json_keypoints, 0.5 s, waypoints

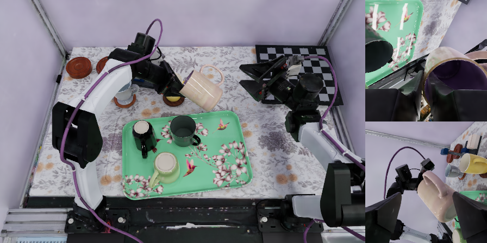R 369 -163 291, 77 64 1, 15 -16 -98, 85. L 365 22 214, 13 -73 -67, 32 -61 72, 7. Camera -182 7 948, 51 2 -86, 0 -100 -3
{"right": {"points": [276.6, -239.4, 289.6, 361.2, -154.5, 342.1, 376.4, -170.9, 239.9]}, "left": {"points": [349.2, 109.7, 295.1, 369.3, 14.1, 224.0, 360.7, 30.6, 204.6]}}

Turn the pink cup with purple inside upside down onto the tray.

{"right": {"points": [280.8, -213.0, 289.6, 359.5, -141.8, 367.6, 387.8, -141.1, 262.8]}, "left": {"points": [355.0, 128.9, 321.5, 376.6, 23.8, 266.7, 369.1, 32.7, 250.4]}}
